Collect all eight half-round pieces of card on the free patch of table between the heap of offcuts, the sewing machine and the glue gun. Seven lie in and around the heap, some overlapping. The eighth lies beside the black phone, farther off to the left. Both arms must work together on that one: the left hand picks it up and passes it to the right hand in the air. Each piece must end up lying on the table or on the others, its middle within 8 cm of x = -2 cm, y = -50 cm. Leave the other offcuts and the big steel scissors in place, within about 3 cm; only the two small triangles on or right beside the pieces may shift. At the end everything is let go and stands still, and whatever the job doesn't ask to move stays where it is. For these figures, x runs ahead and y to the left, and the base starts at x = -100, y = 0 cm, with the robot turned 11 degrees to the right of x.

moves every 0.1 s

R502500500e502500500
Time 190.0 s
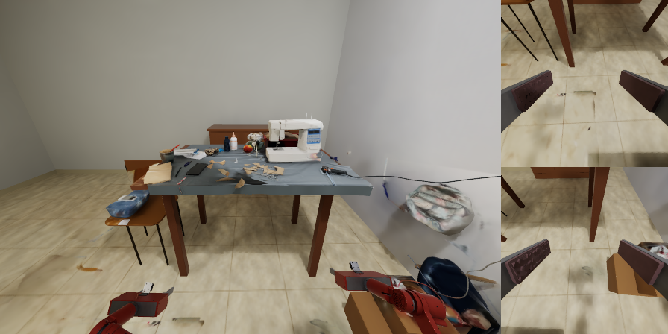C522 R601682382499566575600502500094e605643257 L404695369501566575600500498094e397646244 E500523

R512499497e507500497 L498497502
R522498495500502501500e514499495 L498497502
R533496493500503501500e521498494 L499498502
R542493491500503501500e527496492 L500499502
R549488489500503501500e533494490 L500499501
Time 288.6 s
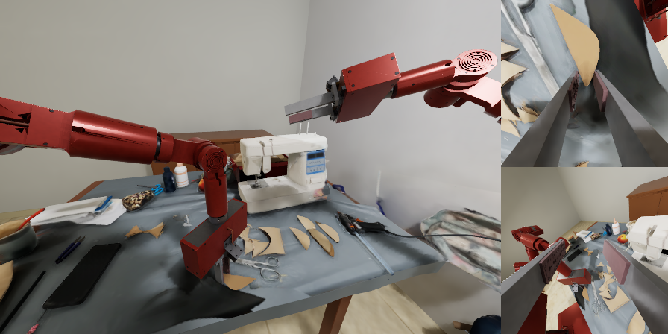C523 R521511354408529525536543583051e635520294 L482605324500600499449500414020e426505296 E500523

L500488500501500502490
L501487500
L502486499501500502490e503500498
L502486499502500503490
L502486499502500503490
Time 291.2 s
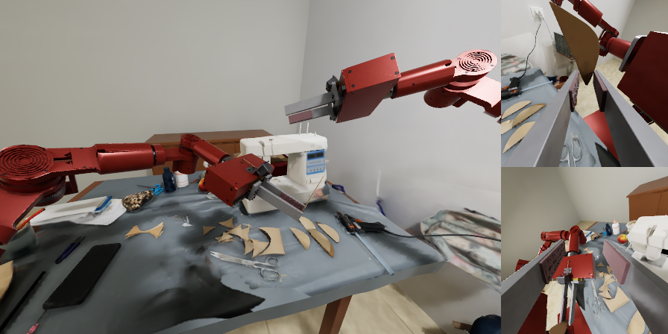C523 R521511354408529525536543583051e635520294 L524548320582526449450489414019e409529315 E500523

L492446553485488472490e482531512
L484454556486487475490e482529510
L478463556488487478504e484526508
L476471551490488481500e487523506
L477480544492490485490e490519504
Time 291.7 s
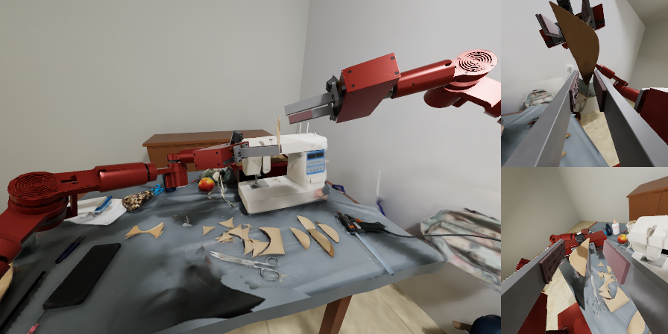C523 R521511354408529525536543583051e635520294 L516527348593480469466487407019e401542320 E500523

L481487532494493489490e493514503
L488493519497496494504e496508501
L496498507e498503500
L499500501500499500490
hold
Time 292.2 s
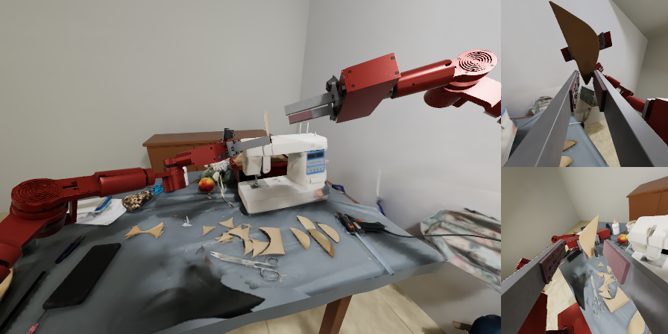C523 R521511354408529525536543583051e635520294 L511525355593471475470485406019e400545321 E500523

L500500501500500500504
hold
L500500500500500500490
hold
L500500500500500500504
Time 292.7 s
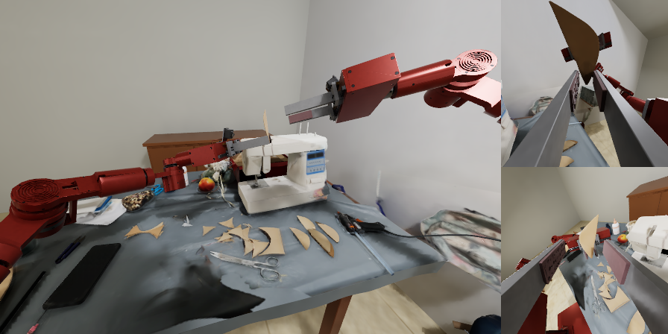C523 R521511354408529525536543583051e635520294 L511525355593471475470486406019e400545321 E500523

hold
L500500500500500500490
R498501502499501500500 L503499499
R496502503497502501500 L507498499500500500504
R496502503497502501500 L508498498
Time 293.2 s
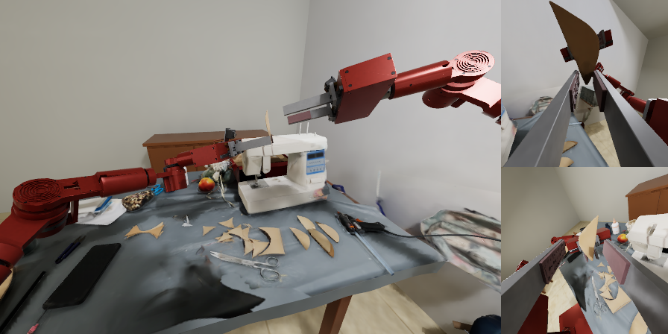C523 R521511355408529526537545581051e635520294 L513525355593472475470485406019e401545321 E500523

R497502502497501501500 L507497498500500500490
R497502502 L506498498
R497502502498501500500 L506498498500500500504
R497502502497501500500 L505498499
R497502502e498507506 L505498499500500500490
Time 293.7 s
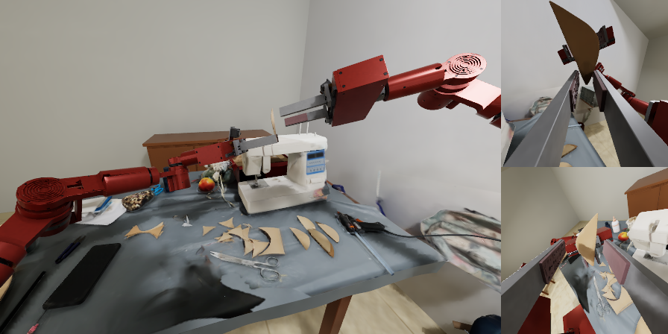C523 R519512356408529526538549579051e633520295 L516524354593472475470485406019e403545321 E500523

R498501501498501501500e499507506 L504499499
R498502501 L503499499500500500504
R498501501 L503499499
R497501501 L504499499500500500490
R497501501 L504499499
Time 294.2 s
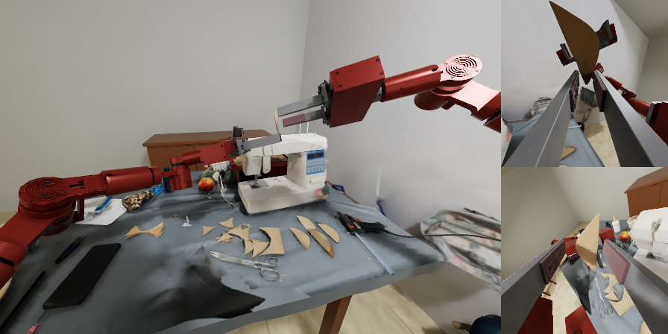C523 R518512356408529526537551578051e633522297 L518523354593472475470485406019e404544321 E500523

R497501501 L504499499500500500504
R497501501 L504499499
R497501501 L504499499500500500490
R497501500 L504498499
R498501500 L504498499500500500504
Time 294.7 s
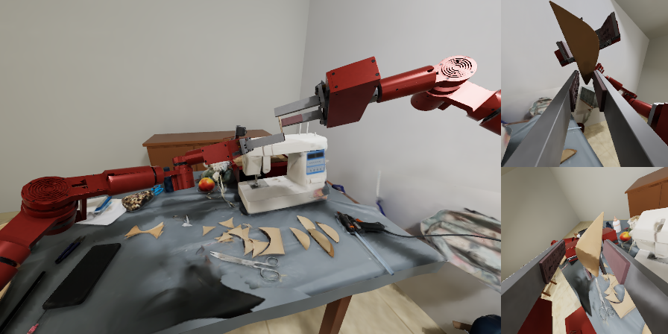C523 R516512356408529526537551578051e632522297 L520523353593472475470485406019e405544320 E500523

R498501501 L503499499
R499501501500500500471 L501500499500500500490
R499500500500500500471
R500500500501500500485 L500500500500500500504
R500500500500500500490
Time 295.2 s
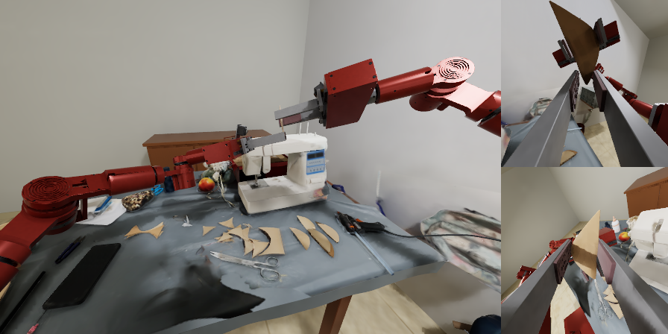C523 R516513357408529527538550578033e632522297 L520522353593471475470486406019e406544320 E500523

R500500500500500500490 L500500500500500500490
R500500500500500500490
L500500500500500500504
hold
L500500500500500500490
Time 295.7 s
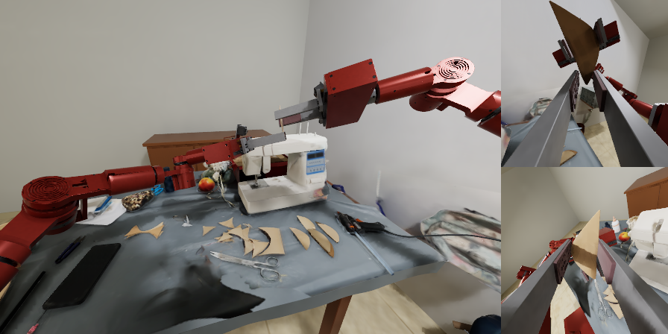C523 R516513357408529527538550578033e632522298 L520522353593471475470486406019e406544320 E500523

hold
L500500500500500500514
L500500500500500500512
L500500500500500500505
hold
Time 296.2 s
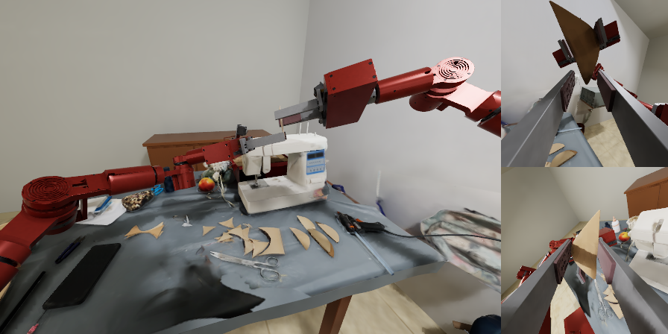C523 R516513357408529527538550578033e632522298 L520522353593471475470486406031e404544320 E500523

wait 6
L478507507e488501500
L436521518e465503499
L425523520e460504498
L460511510e479503498
L492502501
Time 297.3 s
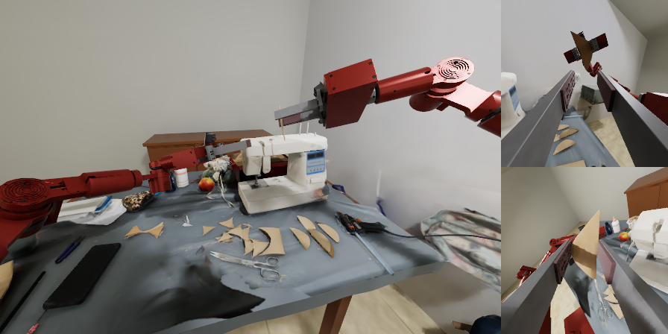C523 R516513357408529527538550578033e632522298 L498529359593471476471485406031e393545320 E500523

hold
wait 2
R500508502500500498490e498500501
R502529508497501491490e493502505
R506556515494502483490e487505510
R512580520491503477490e482508514
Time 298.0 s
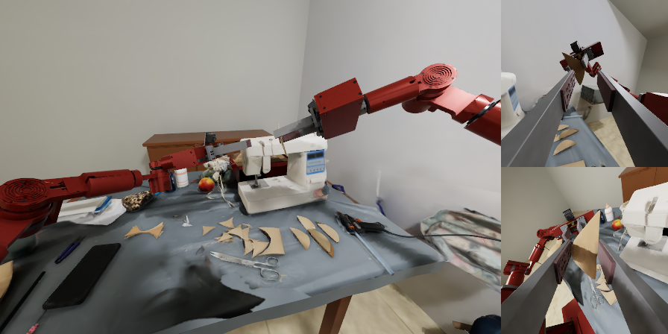C523 R518529361415546525548548574033e627523301 L498528359593471475470486406031e393545320 E500523

R523597522488505472490e478510516
R536606521486508467490e475512517
R549606516484510464490e472514517
R559598508483512464490e471515516
R564583500483513466490e473515514
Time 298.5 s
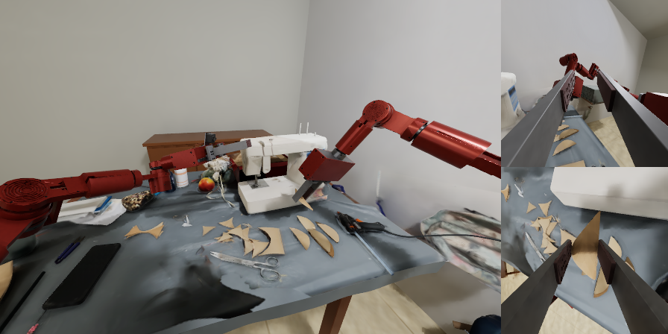C523 R542582369462591515583526550033e615529309 L498528359593471475470486406031e393545320 E500523

R564566494485513468490e475515512
R556547489487512473490e478513509
R542531489490510480490e484510506
R525516492494506488490e490506504
R509506497498502495490e496503501
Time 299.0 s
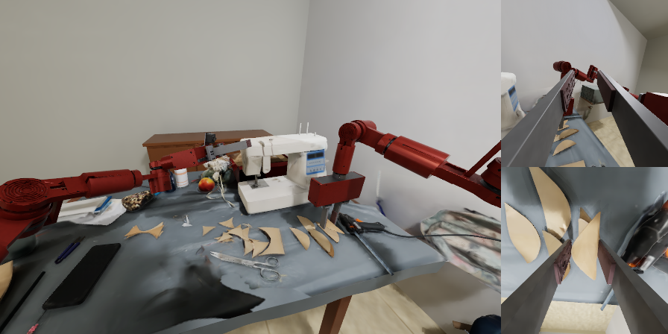C523 R565600364500600500595500532033e606535313 L498528359593471475470486406031e393545320 E500523

R502502500
hold
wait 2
R500503500
R500506500
R500507500
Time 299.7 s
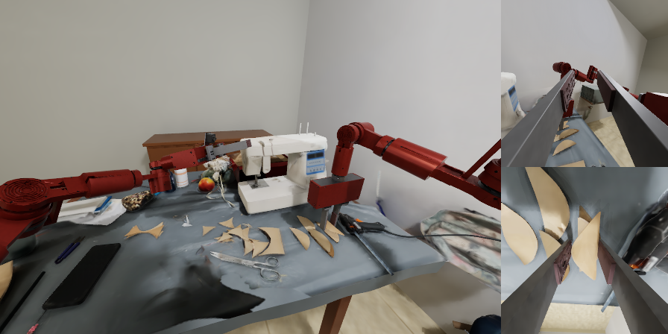C523 R565602364500600500595500532033e606536313 L498528359593471475470486406031e393545320 E500523

R500506500
R500504500
R500503500
R500503500
R500502500500500500514
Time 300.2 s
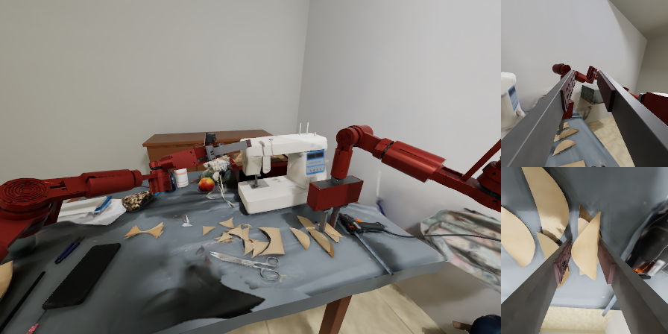C523 R564604364500600500595500532036e607537313 L498528359593471475470486406031e393545320 E500523

R500500500500500500510
hold
hold
hold
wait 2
R500495500
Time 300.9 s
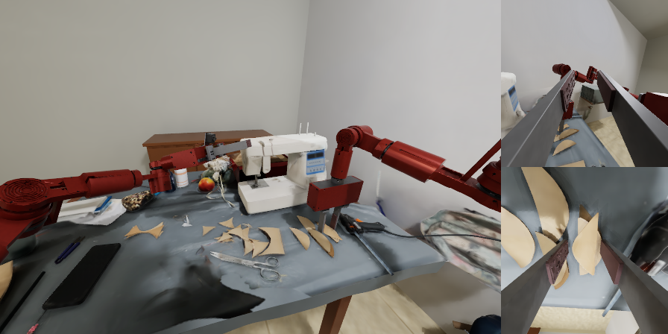C523 R564604364500600500595500532043e606536313 L498528359593471475470486406031e393545320 E500523

R501490500
R501489500
R500490500
R499494500
R499498500
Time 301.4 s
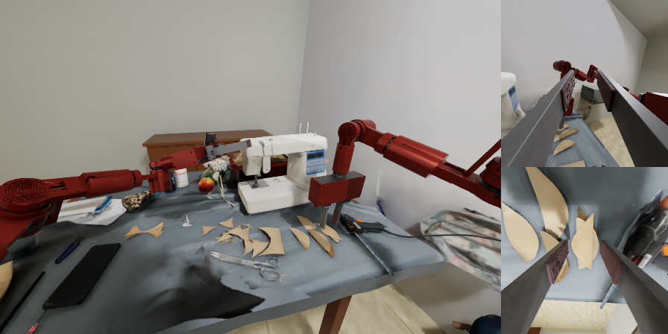C523 R565600364500600500595500531043e606533312 L498528359593471475470486406031e393545320 E500523

hold
hold
R503476490e504487495
R508432469e512464484
R509424463e513460480
R505460480e507479489
